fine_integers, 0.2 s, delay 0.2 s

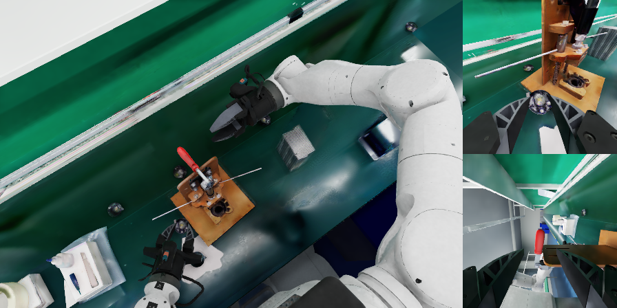R 410 -127 277, -3 100 0, 1 0 -100, 58. L 311 68 69, 62 -56 -55, -67 -74 -1, 42. Camera 148 12 975, 28 -19 -94, -57 -82 0
40989,-12708,27726,-15706,-341,156,5762,31146,6807,6898,23308,-9054,12686,4199

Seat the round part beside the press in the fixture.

40966,-12721,27719,-15697,-337,150,5818,26715,-1154,6409,23648,-8478,12731,3204
